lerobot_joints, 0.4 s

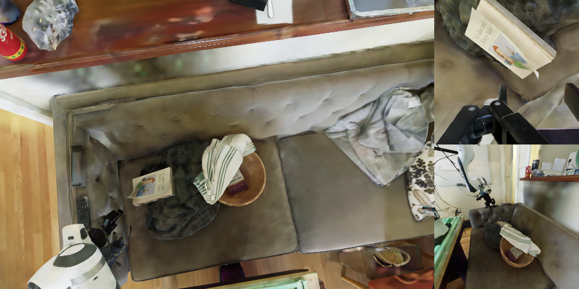R joints 50 34 2 -122 -56 143 53, 388 376 24, 38 -29 -88, -66 59 -47, 63. Camera 450 3 1028, 15 -3 -99, -16 -99 0
{"j1.pos": 49.8, "j2.pos": 34.1, "j3.pos": 1.7, "j4.pos": -122.1, "j5.pos": -55.5, "j6.pos": 143.5, "j7.pos": 52.6, "grip.pos": 71}

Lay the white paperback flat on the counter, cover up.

{"j1.pos": 54.3, "j2.pos": 36.8, "j3.pos": -4.8, "j4.pos": -126.8, "j5.pos": -79.9, "j6.pos": 152.6, "j7.pos": 58.2, "grip.pos": 72}
